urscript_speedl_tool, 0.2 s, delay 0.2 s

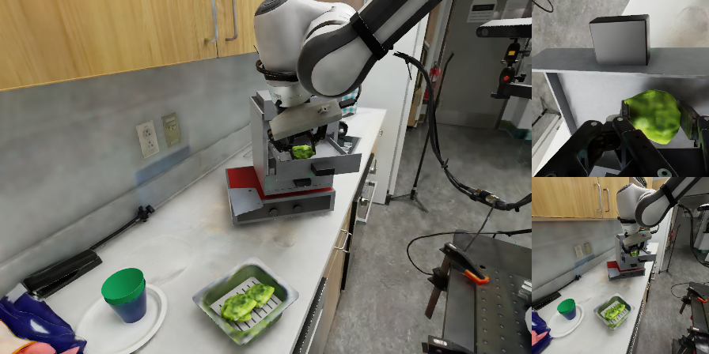R 86 274 639, 22 91 34, -96 26 -6, 50. Camera 545, -1 47 88, 100 3 0

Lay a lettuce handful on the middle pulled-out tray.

speedl(in_tool([-0.001, -0.004, 0.004, 0.00, 0.00, 0.00]), a=5)
rq_move(105)
